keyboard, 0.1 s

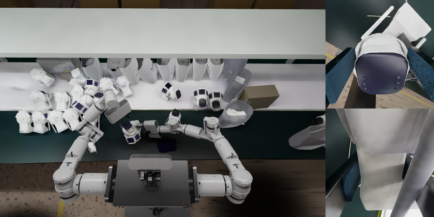R -196 1311 543, -93 34 13, -29 -90 33, 40. L -259 1185 537, 14 98 -16, 75 0 66, 59. Camera 1406, 0 88 48, 100 0 0

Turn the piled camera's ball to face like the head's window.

R> d3 f1 s4 k5 e1 x16 L> d6 r2 w5 i1 e4 j1 x11
